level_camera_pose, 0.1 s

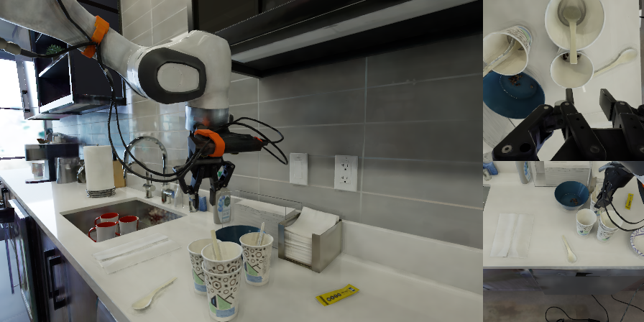R -88 154 561, -9 97 22, -88 3 -48, 34. Camera 390, 0 11 99, 100 2 0
R478539390491597522412503452034

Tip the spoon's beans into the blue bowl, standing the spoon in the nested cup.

R479538390491598519411501453033
